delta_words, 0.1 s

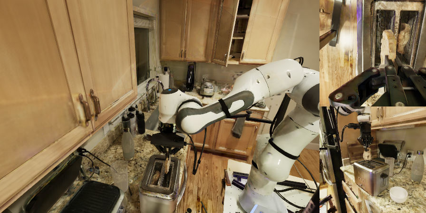R 38 543 573, 0 100 0, -98 0 20, 7. Camera 848, 0 43 90, 100 0 0

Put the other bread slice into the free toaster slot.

R left 1 down 5 tipaway 0 open 1
